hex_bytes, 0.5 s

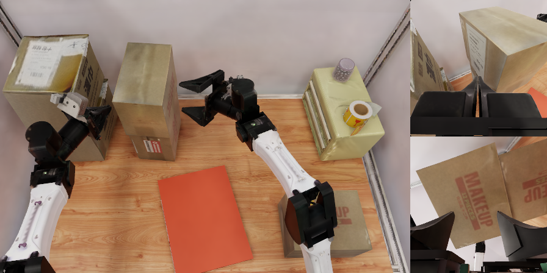R -59 740 550, -79 20 58, 2 95 -30, 84. L -270 708 490, 50 -1 86, 86 3 -50, 0. Camera 1027, -1 87 49, 100 1 0

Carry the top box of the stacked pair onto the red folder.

7AB7987C37E07E97D204E7F382580F7D57E880DFFF
